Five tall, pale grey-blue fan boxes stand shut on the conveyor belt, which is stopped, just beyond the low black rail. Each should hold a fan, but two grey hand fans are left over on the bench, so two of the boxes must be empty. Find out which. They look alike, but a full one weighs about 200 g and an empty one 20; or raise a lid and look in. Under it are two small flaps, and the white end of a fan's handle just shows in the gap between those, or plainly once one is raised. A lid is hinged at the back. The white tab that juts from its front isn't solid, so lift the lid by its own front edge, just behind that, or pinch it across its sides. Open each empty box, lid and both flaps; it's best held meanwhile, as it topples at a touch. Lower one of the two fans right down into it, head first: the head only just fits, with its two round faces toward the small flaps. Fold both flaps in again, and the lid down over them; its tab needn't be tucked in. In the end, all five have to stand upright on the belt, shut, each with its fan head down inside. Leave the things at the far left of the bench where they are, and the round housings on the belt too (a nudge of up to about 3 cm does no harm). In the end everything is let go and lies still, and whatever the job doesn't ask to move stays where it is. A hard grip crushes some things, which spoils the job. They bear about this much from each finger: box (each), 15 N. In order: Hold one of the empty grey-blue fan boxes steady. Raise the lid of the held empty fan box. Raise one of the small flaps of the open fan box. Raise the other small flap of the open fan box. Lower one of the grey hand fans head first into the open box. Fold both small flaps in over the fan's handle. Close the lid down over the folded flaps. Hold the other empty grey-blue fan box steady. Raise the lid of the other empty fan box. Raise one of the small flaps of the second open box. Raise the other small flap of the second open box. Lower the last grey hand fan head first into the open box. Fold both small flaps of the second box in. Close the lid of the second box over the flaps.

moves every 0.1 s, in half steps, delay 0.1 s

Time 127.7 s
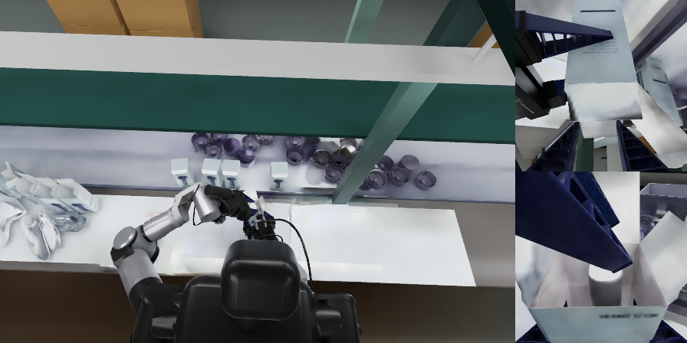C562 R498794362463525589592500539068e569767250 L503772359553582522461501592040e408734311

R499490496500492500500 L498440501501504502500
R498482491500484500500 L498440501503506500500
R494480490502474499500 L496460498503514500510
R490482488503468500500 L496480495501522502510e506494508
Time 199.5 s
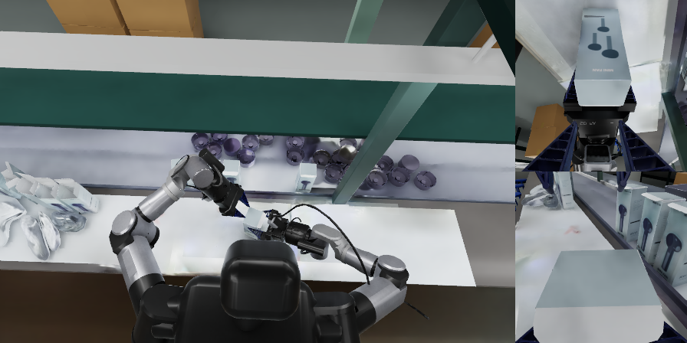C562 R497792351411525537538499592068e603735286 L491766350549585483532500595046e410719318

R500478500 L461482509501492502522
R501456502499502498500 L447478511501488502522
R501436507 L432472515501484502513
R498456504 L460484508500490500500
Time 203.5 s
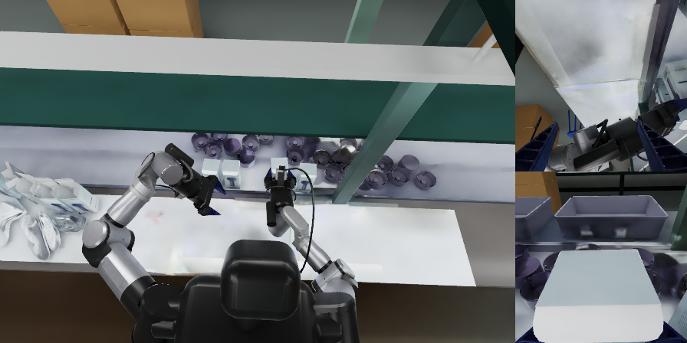C562 R528785410498526596600500502068e567758288 L472759354549587491518500598082e396712311

R504490507e509492511
R504490505
R504492505
R504492505
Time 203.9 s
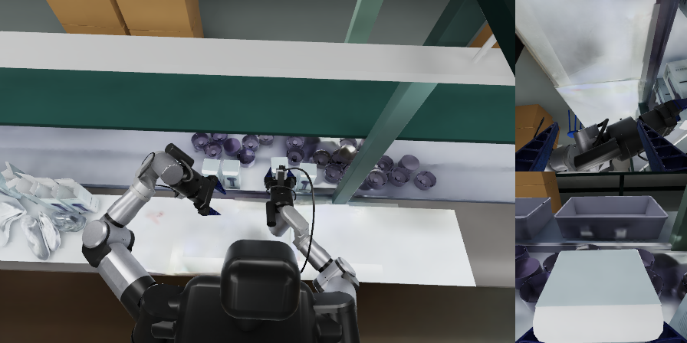C562 R528785410498526597600500502068e568758289 L472759354549587491518500598082e396712311

R504492505
R504496502
hold
hold
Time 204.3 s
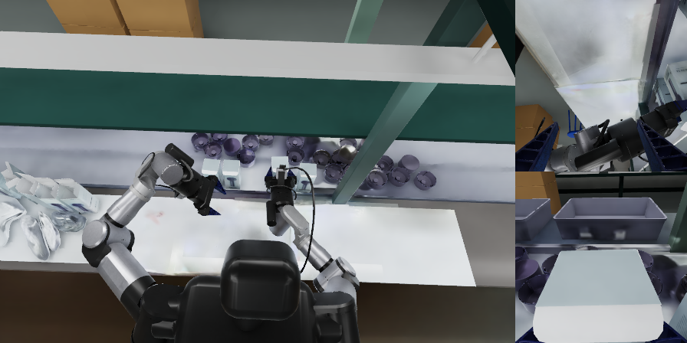C562 R528784410498525597600500502068e567758289 L472759354549587491518500598082e396712311

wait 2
R500520500
R500540500
R500554497
R500550497
R500536497
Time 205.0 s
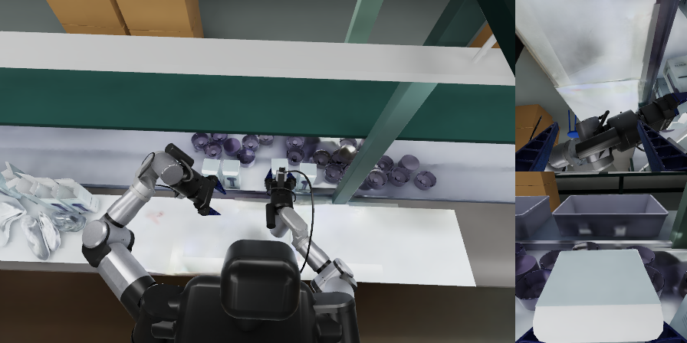C562 R528791411499524597600500502068e566759289 L472759354549587491518500598082e396712311

R500528497e501496504
R500514497497500500515e508494509
R499504498499498498515
R499502498500500500510
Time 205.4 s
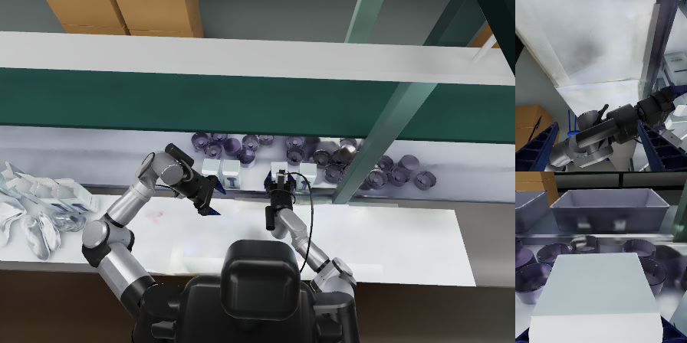C562 R529794411498525597600500501082e566759289 L472759354549587491518500598082e396712311

R499506496
R498508473
R499506449
R499502433e535512458
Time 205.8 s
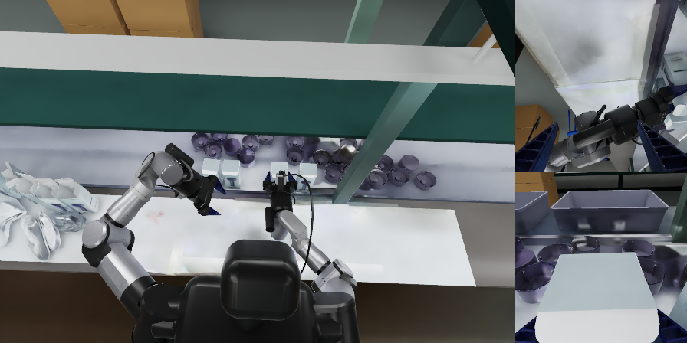C562 R529794406499525597600500501083e568759286 L472759354549587491518500598082e396712311

R499500428e535512452
R497500440
R498496447
R501490452
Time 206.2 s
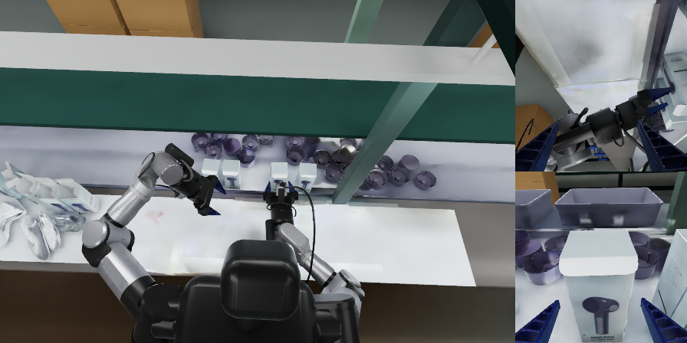C562 R529793394499525597600500501083e573762278 L472759354549587491518500598082e396712311

R498490454
R498492463
R499498480
R500482482
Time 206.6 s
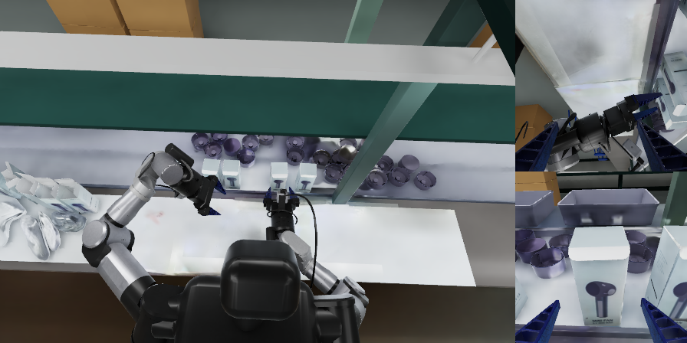C562 R529791387499525597600500501083e576762273 L472759354549587491518500598082e396712311

R501462473
R497472481
R496494493
R500504497
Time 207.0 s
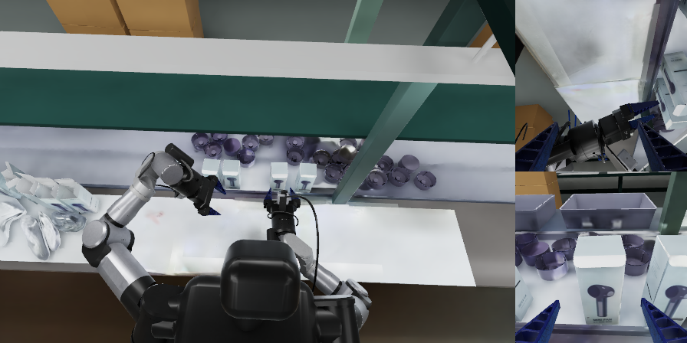C562 R529785385499525597600500501083e577762272 L472759354549587491518500598082e396712311

R500504497
R500504497
R500504497
hold
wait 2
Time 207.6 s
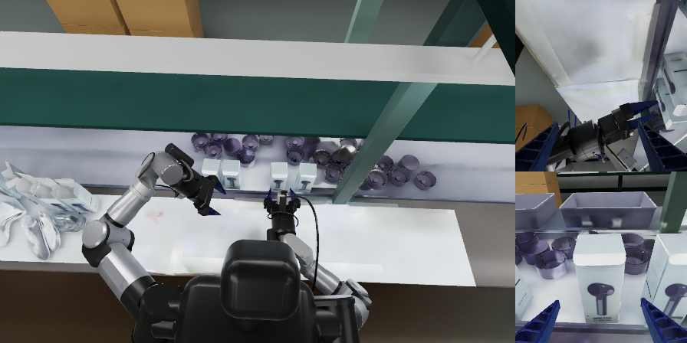C562 R529786384499525597600500501083e577762272 L472759354549587491518500598082e396712311

hold
hold
hold
hold
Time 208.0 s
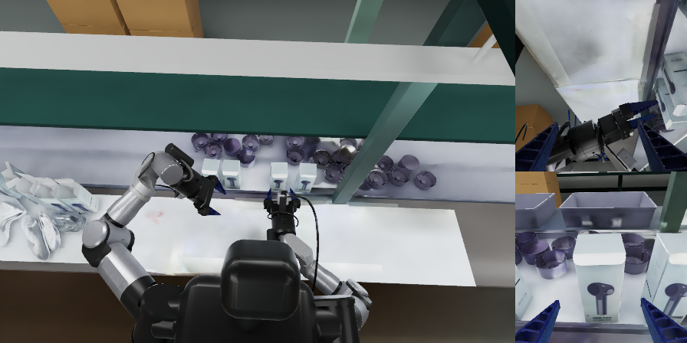C562 R529786384499525597600500501083e577762272 L472759354549587491518500598082e396712311

hold
hold
hold
hold
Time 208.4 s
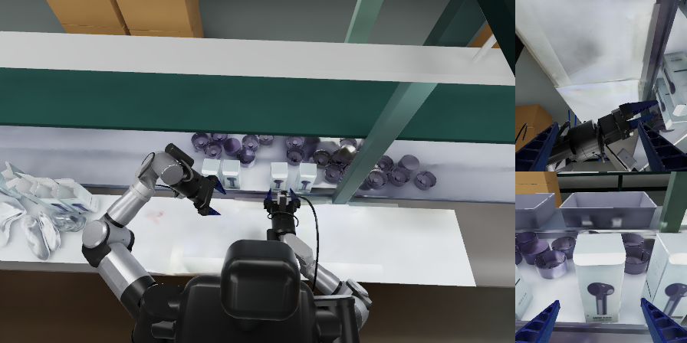C562 R529786384499525597600500501083e577762272 L472759354549587491518500598082e396712311

hold
hold
hold
hold
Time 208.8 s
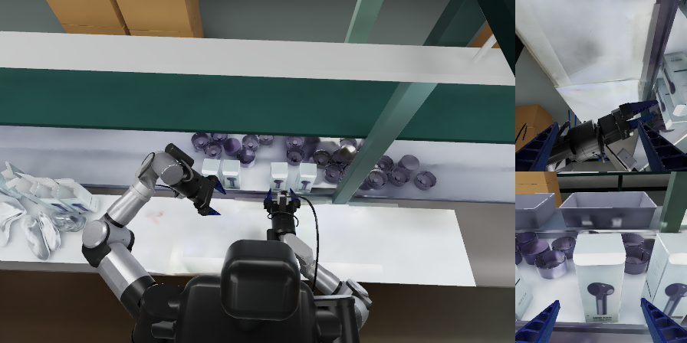C562 R529786384499525597600500501083e577762272 L472759354549587491518500598082e396712311

done
